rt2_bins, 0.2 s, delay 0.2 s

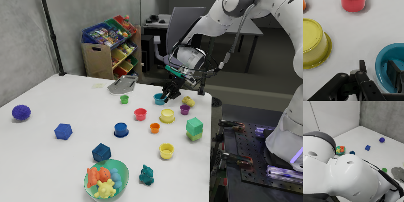R 511 -369 46, 50 50 -71, 71 -71 0, 36. Camera 349 561 659, 21 -81 -55, -97 -25 0

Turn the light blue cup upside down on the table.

0 128 128 128 129 127 129 255
